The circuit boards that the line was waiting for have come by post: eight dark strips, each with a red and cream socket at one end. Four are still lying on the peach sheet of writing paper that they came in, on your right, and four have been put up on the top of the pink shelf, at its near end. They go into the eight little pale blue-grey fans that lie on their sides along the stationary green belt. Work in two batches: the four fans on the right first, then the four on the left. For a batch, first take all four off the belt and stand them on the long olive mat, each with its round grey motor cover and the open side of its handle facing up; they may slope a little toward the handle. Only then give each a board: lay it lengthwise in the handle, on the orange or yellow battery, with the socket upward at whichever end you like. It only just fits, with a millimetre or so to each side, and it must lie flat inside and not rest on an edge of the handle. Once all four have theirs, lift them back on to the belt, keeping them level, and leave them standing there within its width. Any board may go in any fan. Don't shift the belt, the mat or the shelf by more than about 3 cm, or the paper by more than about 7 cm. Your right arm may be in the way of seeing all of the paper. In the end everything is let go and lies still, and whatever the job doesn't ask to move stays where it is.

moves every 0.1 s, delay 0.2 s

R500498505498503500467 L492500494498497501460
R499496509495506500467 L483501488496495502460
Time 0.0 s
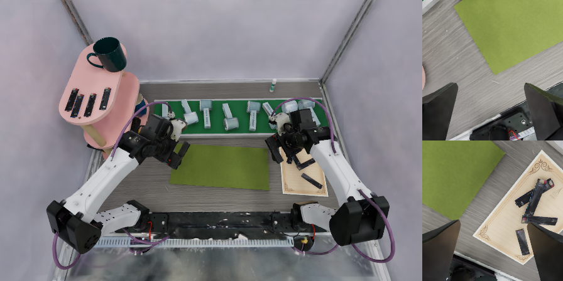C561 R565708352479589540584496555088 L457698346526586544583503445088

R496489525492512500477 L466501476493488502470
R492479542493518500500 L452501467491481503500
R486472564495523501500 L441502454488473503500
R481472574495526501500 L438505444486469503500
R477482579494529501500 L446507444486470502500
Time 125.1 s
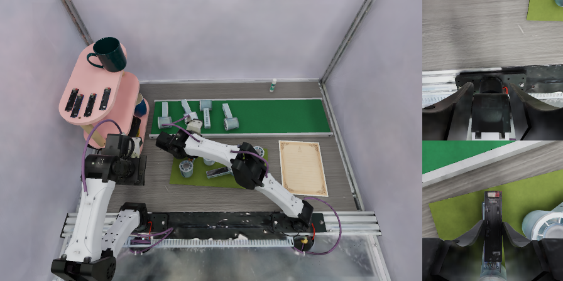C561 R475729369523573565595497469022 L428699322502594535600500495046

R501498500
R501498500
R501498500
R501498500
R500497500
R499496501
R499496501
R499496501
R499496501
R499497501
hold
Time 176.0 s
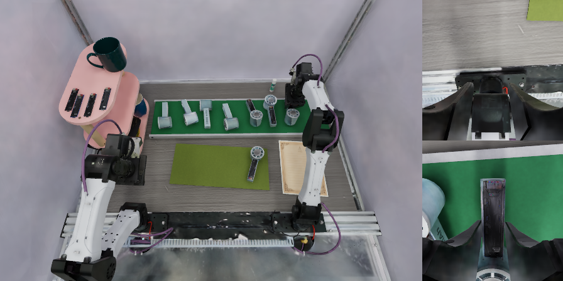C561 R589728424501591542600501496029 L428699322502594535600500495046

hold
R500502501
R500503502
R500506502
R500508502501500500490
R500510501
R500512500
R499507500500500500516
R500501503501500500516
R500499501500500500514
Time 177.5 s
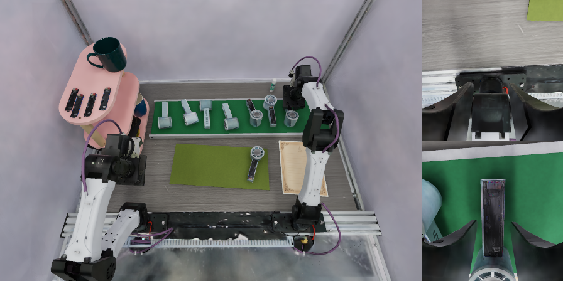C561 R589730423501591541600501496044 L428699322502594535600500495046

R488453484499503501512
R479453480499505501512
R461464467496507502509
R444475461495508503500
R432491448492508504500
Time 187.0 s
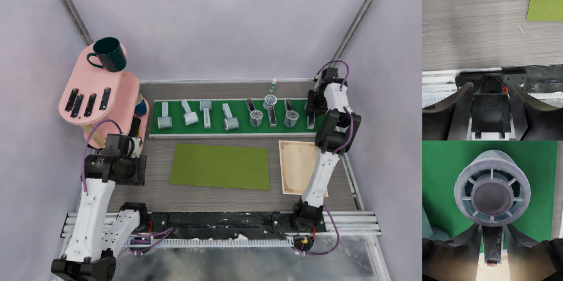C561 R613729413509595531598497482029 L428699322502594535600500495046

R491492511505498503490
R493492508504499502490
R497493505503500501490
R500493504
R502493503
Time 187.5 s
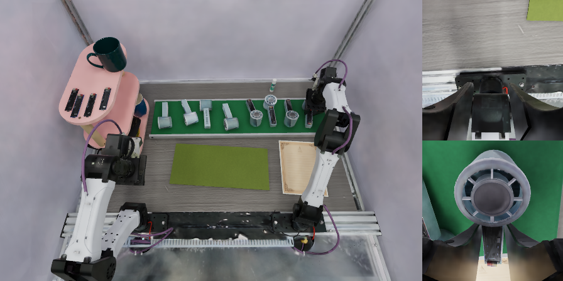C561 R611729415506594534599500483029 L428699322502594535600500495046

R502494502
R502494502
R502494502
R502494502
R502494501
R502495501
R501496500
R501496500
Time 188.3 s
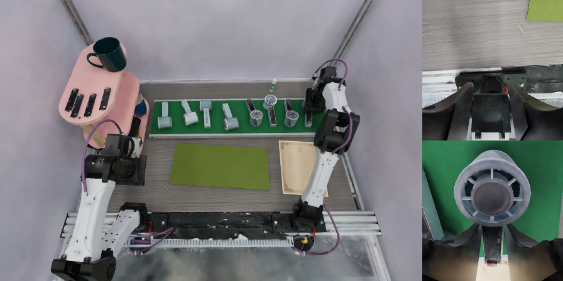C561 R611729416506593535599500483029 L428699322502594535600500495046

R501496500
R501496500
R501496500
R501496501
R500496501
R500497500
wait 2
R500502498
R500504498
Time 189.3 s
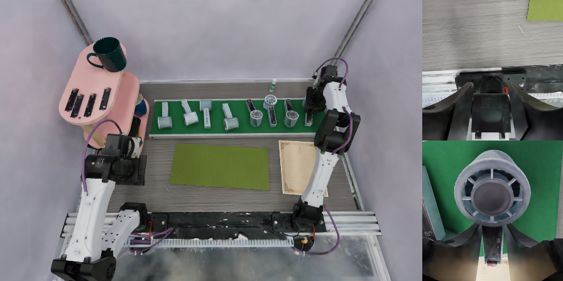C561 R611727416506593537599500483029 L428699322502594535600500495046

R500504498
R500505499
R500506500
R500508501
R500510501
R500512501
R500513500
R500514500499500500516
R499514499498500501516
R499511495497500501514
R498509491496500501500
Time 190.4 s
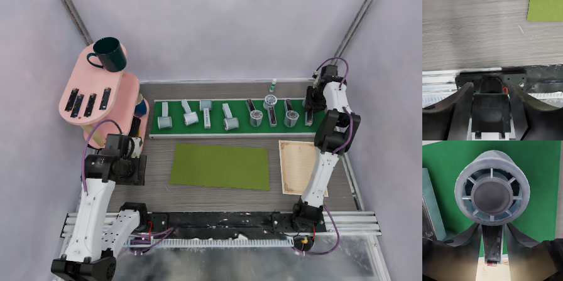C561 R611726417507592538599500483030 L428699322502594535600500495046

R497501488495500501500
R496494484493500502500
R496480480494500502500
R496467479495500501500
R490460481497500501500
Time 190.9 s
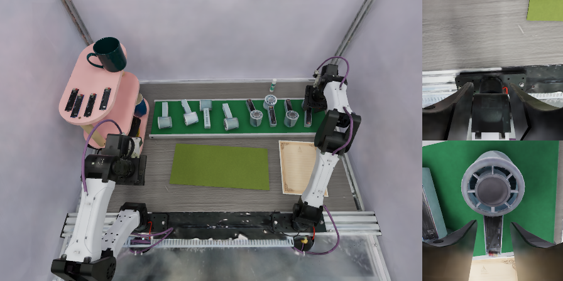C561 R611725417507592538599500483044 L428699322502594535600500495046

R484457483498499500500
R468469490498497501511
R451483495497495501511
R429500502496492502508
R417509506495491502500
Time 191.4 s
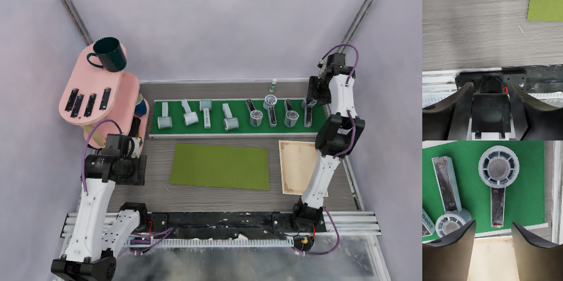C561 R607707414507590542599500484050 L428699322502594535600500495046

R412511506496491501500
R413512504497492501500
R415516500497493500500
R417519498497493500500
R417520495498493500500
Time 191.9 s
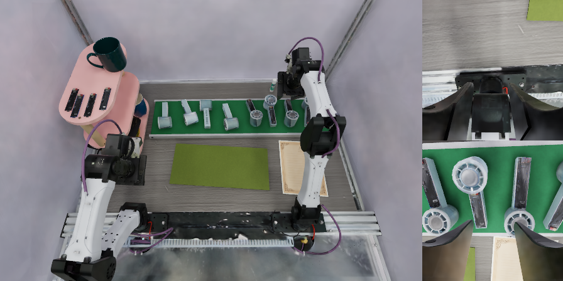C561 R573703418497589545600503500054 L428699322502594535600500495046

R417520494498493500500
R417523491498493500500
R418525489498493500500
R427534491498494499500
R436541495498495499500
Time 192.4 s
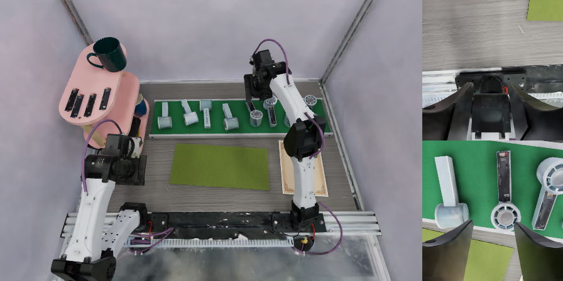C561 R541701414489588546599506514054 L428699322502594535600500495046

R456547502498497498500
R471549508498499498500
R488546510497501497500
R498546508496502496500
R501543504495501495500
